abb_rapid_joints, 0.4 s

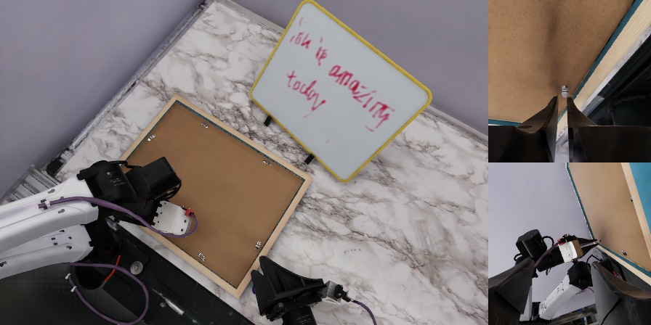R joints 60 62 5 42 9 109, 157 -24 119, 62 74 -26, -39 0 -92, 66. L joints -23 58 31 -63 1 48, 106 290 35, 0 0 -100, -95 -32 0, 10. Camera 129 15 771, 28 17 -95, 55 -83 1
T_ROB_R: MoveAbsJ [60.2,62.3,4.7,42.4,9.3,109.3], vmax, fine, tool0;
T_ROB_R: g_MoveTo 66.4;
T_ROB_L: MoveAbsJ [-23.2,58.4,31.0,-62.6,0.5,48.0], vmax, fine, tool0;
T_ROB_L: g_MoveTo 9.9;

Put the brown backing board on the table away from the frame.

T_ROB_L: MoveAbsJ [-24.0,59.2,29.7,-61.4,0.2,47.3], vmax, fine, tool0;
T_ROB_L: g_MoveTo 9.2;
